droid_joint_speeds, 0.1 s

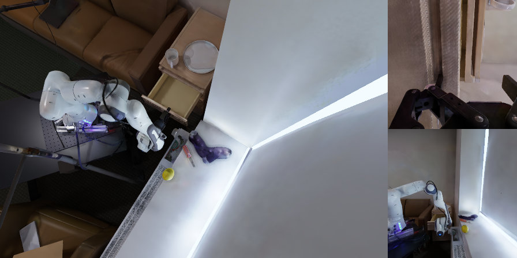R joints -22 68 -15 -111 113 84 -84, 529 -110 -51, 76 64 -11, 10 6 99, 89. Camera 535 -617 1452, 7 21 -98, 95 -32 0

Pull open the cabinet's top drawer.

[-0.02, -0.01, -0.01, -0.02, -0.03, -0.02, -0.01, 0.00]
